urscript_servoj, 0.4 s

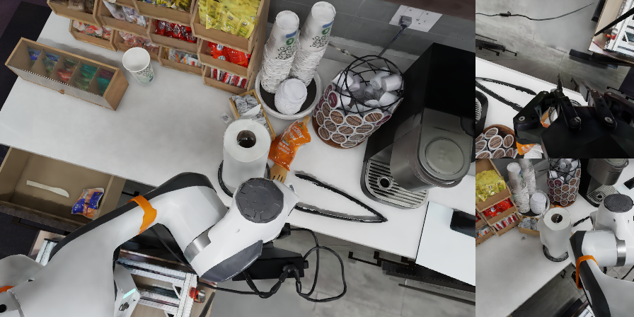R joints -23 -15 -32 -144 -20 130 -58, 231 -379 402, -11 -9 -99, -28 96 -6, 40. Camera 199 -334 1177, 27 6 -96, 23 -97 0
servoj([-0.4025, -0.2665, -0.5545, -2.5074, -0.3514, 2.2629, -1.0062])
rq_move(138)

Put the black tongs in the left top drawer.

servoj([-0.4456, 0.2864, -0.6032, -2.0481, -0.0661, 2.3074, -1.7231])
rq_move(139)
